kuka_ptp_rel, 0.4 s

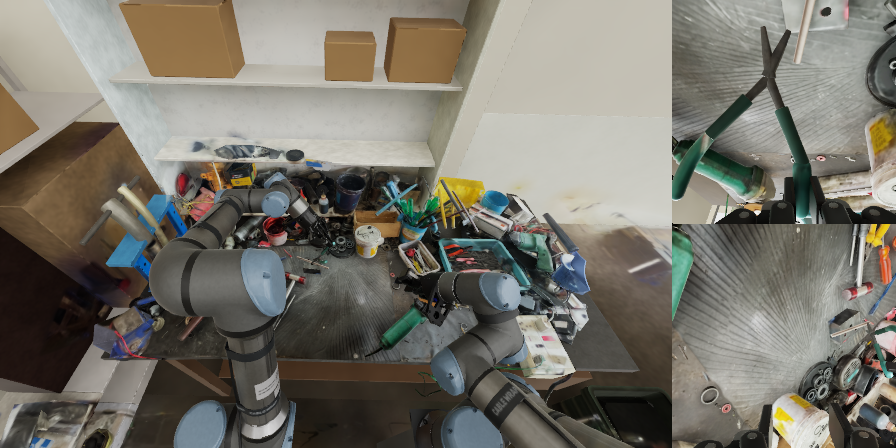R joints -59 -54 -144 -32 98 -120, 366 -198 258, 47 44 -76, 28 74 61, 41. L joints -88 -115 -86 -90 52 -71, 576 36 185, -26 -62 -74, 96 -22 -16, 14. Camera -49 12 985, 67 0 -74, 2 -100 2

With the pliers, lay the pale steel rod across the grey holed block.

R: PTP_REL {A1 0.02, A2 -0.03, A3 0.05, A4 -0.02, A5 -0.01, A6 0.01}
L: PTP_REL {A1 -1.78, A2 0.40, A3 -1.72, A4 2.83, A5 3.31, A6 -3.22}
L: GRIP(0.0)
